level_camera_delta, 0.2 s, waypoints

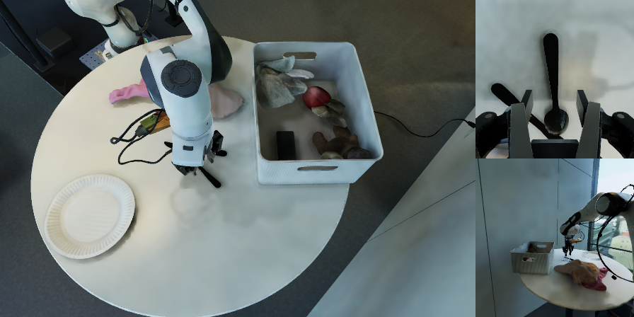R -92 737 360, 0 100 1, -76 1 -65, 54. Camera 778, 1 89 46, 100 -1 0

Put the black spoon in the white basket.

R500499498500500500501
